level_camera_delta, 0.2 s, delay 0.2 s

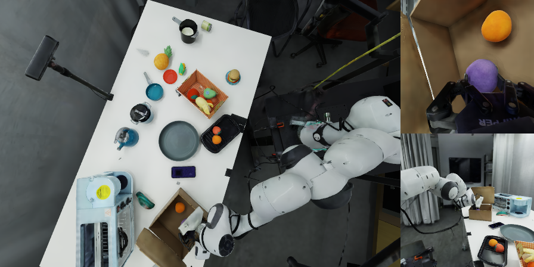R -73 830 -443, -50 83 -26, 69 56 46, 63. Camera 886, 0 99 10, 100 0 0

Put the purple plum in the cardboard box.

R496506496502498502466
